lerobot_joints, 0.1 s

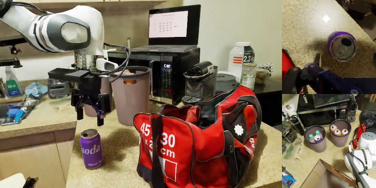R joints 1 -25 5 -153 1 118 -9, 332 32 154, -17 -5 -98, -26 97 0, 89. Camera 95 -487 438, 63 70 -33, 73 -68 -5
{"j1.pos": 1.5, "j2.pos": -25.4, "j3.pos": 4.9, "j4.pos": -153.0, "j5.pos": 0.6, "j6.pos": 118.1, "j7.pos": -9.0, "grip.pos": 100}

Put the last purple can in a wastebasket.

{"j1.pos": 1.2, "j2.pos": -25.1, "j3.pos": 5.2, "j4.pos": -154.1, "j5.pos": 0.7, "j6.pos": 119.7, "j7.pos": -9.1, "grip.pos": 100}
